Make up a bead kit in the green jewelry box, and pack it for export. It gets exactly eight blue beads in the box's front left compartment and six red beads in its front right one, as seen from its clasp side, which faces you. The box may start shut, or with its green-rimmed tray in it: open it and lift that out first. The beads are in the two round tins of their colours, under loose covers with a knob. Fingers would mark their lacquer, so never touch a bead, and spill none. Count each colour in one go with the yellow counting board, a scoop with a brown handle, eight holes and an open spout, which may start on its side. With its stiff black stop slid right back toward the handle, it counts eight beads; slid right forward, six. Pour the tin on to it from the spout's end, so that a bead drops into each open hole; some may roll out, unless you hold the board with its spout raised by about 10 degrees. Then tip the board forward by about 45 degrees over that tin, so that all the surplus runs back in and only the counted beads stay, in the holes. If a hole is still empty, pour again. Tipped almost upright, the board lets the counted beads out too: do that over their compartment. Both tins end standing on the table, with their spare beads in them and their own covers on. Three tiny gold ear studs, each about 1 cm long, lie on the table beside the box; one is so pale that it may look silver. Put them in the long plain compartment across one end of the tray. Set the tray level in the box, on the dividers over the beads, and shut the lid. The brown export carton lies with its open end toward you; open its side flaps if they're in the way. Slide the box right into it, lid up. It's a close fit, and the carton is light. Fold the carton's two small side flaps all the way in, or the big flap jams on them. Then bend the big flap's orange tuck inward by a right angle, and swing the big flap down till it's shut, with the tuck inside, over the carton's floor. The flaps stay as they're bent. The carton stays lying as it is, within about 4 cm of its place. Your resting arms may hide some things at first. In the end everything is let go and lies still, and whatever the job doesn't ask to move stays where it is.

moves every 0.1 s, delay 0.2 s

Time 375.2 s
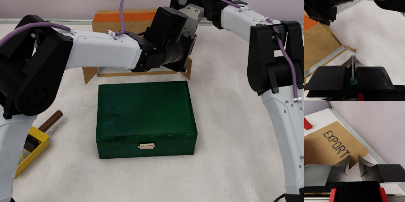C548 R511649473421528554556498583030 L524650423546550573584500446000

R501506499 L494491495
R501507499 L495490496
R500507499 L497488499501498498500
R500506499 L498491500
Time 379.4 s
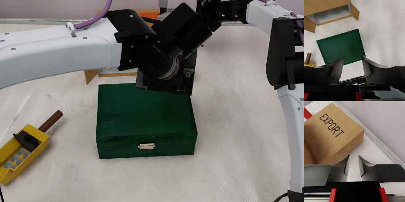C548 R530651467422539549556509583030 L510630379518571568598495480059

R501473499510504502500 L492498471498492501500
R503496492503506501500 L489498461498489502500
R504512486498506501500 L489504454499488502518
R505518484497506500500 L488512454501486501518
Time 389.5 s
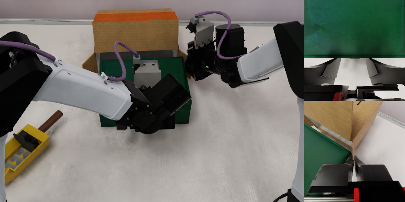C548 R525664432443542571578501563003 L497667387494562578600500508082

L502497497
L501497497
L502498497
L501498497
L501498498
L501498498
L501498498
L501498498
L501499498
L502500498
L502501498
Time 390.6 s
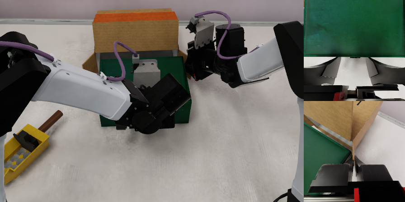C548 R525664432443542570578501563003 L497666387494562579600500509082

L502502498
L502502498
R500503498499497500498 L504502500
R500504495499494499498 L505501501499503500500
R502505495498493499498 L506501503499503500500
R503505495498492499498 L506501505499504499500
R505504497499492499498 L506501507499503499500
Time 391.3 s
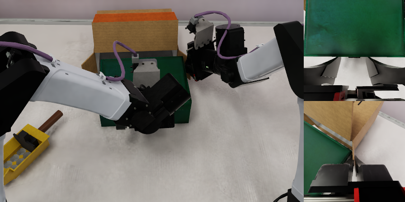C548 R524664431442543569577501564003 L497666387494561579600500509082

R506504498499492499498 L506501508499503499500
R508504499499492499498 L506501510499502498500
R509504500499493499498 L506501511499502498500
R509503500499493500498 L505501512499501498500
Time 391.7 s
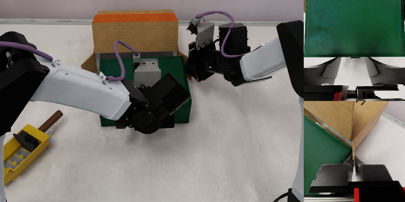C548 R525664430438543565573501569003 L497666387494561579600501507082

R508503501499494500498 L504502513
R506501503500496501498 L503502512
R504500504 L501502512499500498500
R503499506501500501498 L501503510
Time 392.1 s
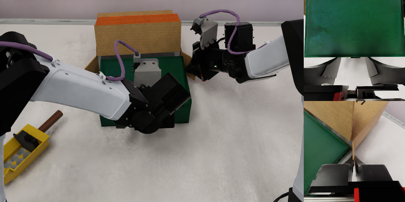C548 R527664430435544562569501572003 L497666387494561579600501507082

R504498508501502501498 L500503508
R504498508501502502498 L500503508
R503498507 L500503508
R503499507 L500503508
R503498507 L500503508
R503498507 L500503507
R503498507 L500504506
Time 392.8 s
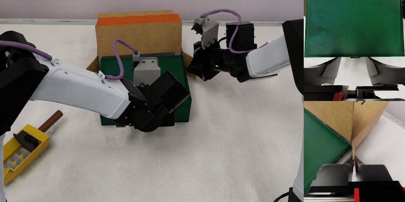C548 R528664430435544562569501572003 L497665388495561579600500507082

R503498507502501501514 L500504505
R502498507502501501509 L500504504
R502498506502501501507 L500504503
R500499505 L500504502
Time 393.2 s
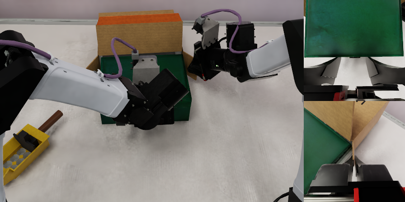C548 R528664431435544563570501572013 L497665390496561579600498507082

R498500503 L500505501
R498500503 L500505500
R498498502 L500505500
R499498502 L502504502
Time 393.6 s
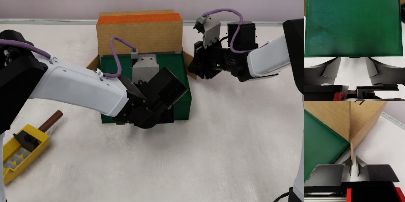C548 R529664432435543563570501571011 L497665390496561579600498507082

R499499501500500500500 L504504504498502501500
R499500502 L504504507
R499502501 L504503507499503500500
R499504501 L504503507
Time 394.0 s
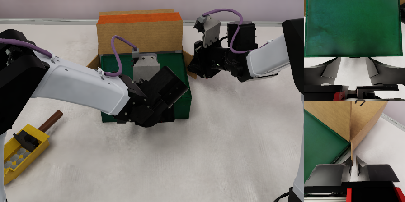C548 R529664433435542564570500571011 L497665391496561579600498507082

R499504500 L504504507
R499503501 L503504507499501500500
R499502501 L502504507
R499501500 L500504504499500501500
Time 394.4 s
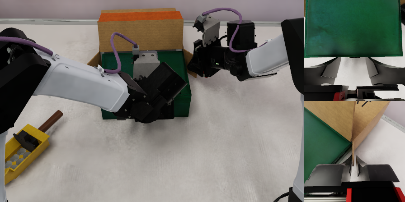C548 R528664434435542564570500571011 L497665394496561579600498506082

R499502499 L498505501499499501500
R500503498 L497505499
R500504497 L496505498
R500505496 L496505498
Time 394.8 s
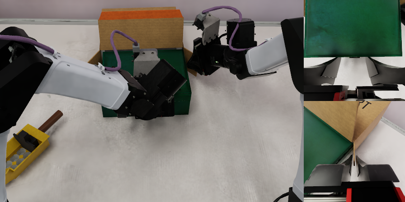C548 R528663435435541564570499571011 L497665395497561579600498506082

R500505496 L497505498
R500505496 L496505498
R500505496 L497505498
R500505496 L497505498
R500504497 L497505498
R500502498499500500489 L496505498
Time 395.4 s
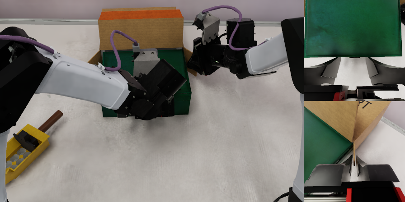C548 R528663434435542564570500571011 L497665395497561579600498506082

R500501499500500500489 L497505498
R499500499500500500494 L497505498
R498500498 L497504498
R498500498 L497504498
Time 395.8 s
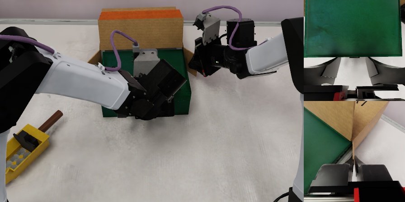C548 R529664435436543564571501570003 L497665395497561579600498506082

L497504498
R499501497500498500498 L499504500
R499501496500497500498 L500503502499501501500
R499501495500496500498 L501503505
R499501494500495500498 L503501508
R499501494500495500498 L503496511
R499502493500494500498 L504494513
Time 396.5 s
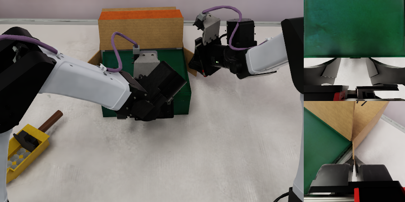C548 R529664435436543564571501570003 L497667395496562578600499506082

R500501493500494500498 L503493515
R500502493500494500498 L503493517
R498502492500494500498 L502493518
R497502491499493500498 L501492519502500498500
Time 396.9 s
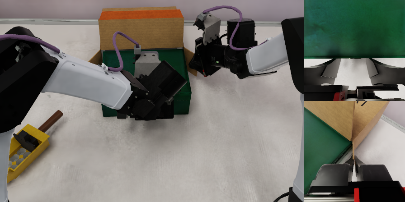C548 R529664435436542564571501570003 L497668395496564577600501505082

R494503491499493500498 L501492519503500498500
R491503490499492500498 L500491520503499498500
R489502490499491500498 L500491520504499498500
R489502490499491500498 L501490520504499498500
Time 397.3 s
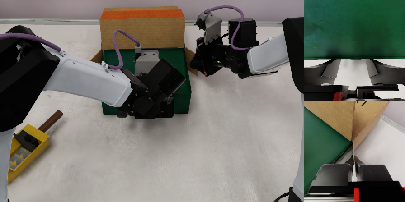C548 R530664435436542564571500570003 L497668397496565576600501504082

R490501491500492501498 L501489521504499498500
R490501491500492501498 L501489523504499498500
R492500491501493501498 L501489524505499497500
R494498492501494501498 L502489525505499497500
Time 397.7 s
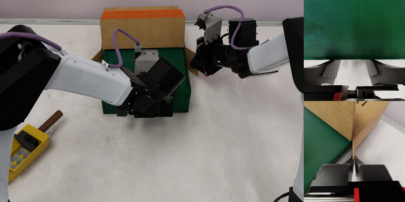C548 R530664435436542564571500570003 L497669398496565576600502504082

R495499491501494501498 L501488526505499497500
R495500490500494501498 L501488527506498497500
R494501489500494501498 L499487524506497497500
R493502488499494501498 L498486522507495497500
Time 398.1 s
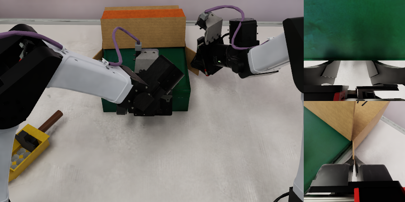C548 R531663435437542565571500570003 L496669399496566575600502503082

R493502488499494501498 L498485521507495496500
R493502488499494501498 L498486521507495496500
R493502488499494501498 L498485521507495497500
R493502488499494501498 L498486520507495497500
R493502488499494501498 L498485520507495497500
R493502489499494501498 L498486521507495497500
R493501489499494501498 L498486521507495497500
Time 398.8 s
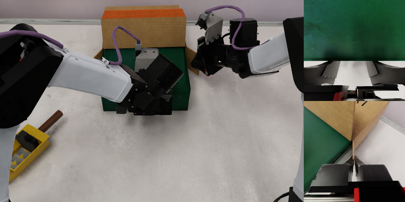C548 R531664435437542565571500570003 L496670399496566575600503503082

R494501491499495500498 L499485518507496497500
R496501493498497500498 L500485515506497497500
R497500495 L503485510505498497500
R499500498 L505486505504500498500
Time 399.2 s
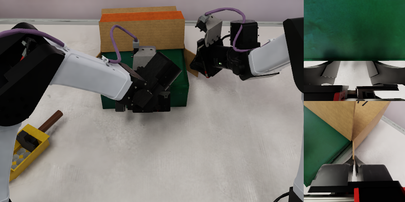C548 R529664433433541562568500574003 L494670403494565576600501507082

L506488503504500498500
L506490501503501498500
L507492499
L506493498
